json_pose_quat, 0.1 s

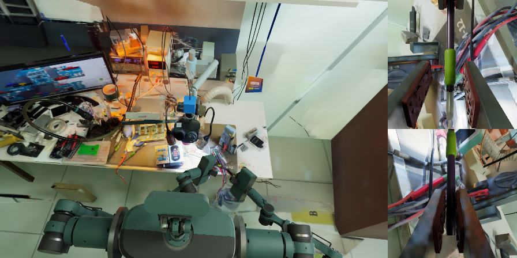R 393 -221 69, 75 57 -33, 57 -32 75, 7. L 406 -143 95, 51 -58 -63, -57 32 -75, 24. Camera -109 -40 1261, 53 2 -85, 7 -100 2
{"right": {"position": [0.393, -0.221, 0.069], "rotation": [0.079, 0.574, 0.577, 0.575], "gripper": 0.007}, "left": {"position": [0.406, -0.143, 0.095], "rotation": [0.106, -0.411, 0.805, -0.414], "gripper": 0.024}}

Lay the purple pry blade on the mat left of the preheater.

{"right": {"gripper": 0.000}, "left": {"position": [0.407, -0.145, 0.092], "rotation": [0.105, -0.412, 0.805, -0.414], "gripper": 0.022}}
